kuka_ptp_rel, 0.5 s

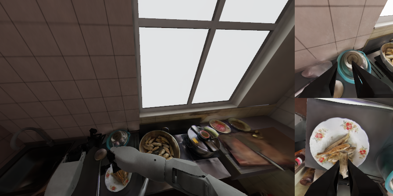R joints -42 5 82 68 38 -43 76, 414 282 90, 0 5 -100, 88 48 2, 20. L joints -11 25 17 -101 16 26 29, 580 433 251, 90 -24 -37, -26 -97 1, 39. Torso joints -157. Base. Camera 149 61 870, 86 0 -51, -1 -100 0

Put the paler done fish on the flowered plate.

R: PTP_REL {A1 1.00, A2 0.78, A3 -1.00, A4 -1.16, A5 1.80, A6 0.75, A7 -0.32}
R: GRIP(16.7)
L: GRIP(40.2)
